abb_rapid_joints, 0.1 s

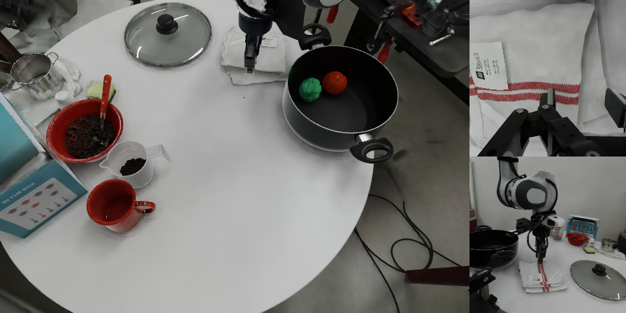R joints 3 42 -5 -132 13 173 30, 481 -40 46, -1 -2 -100, 67 74 -2, 56. Camera 827 430 661, -24 -38 -89, -85 53 0
MoveAbsJ [3.4,42.1,-5.3,-131.8,12.6,173.2,29.6], vmax, fine, tool0;
g_MoveTo 56.1;

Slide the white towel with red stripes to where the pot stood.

MoveAbsJ [1.0,46.7,-3.2,-127.9,13.0,174.3,28.8], vmax, fine, tool0;
g_MoveTo 55.8;
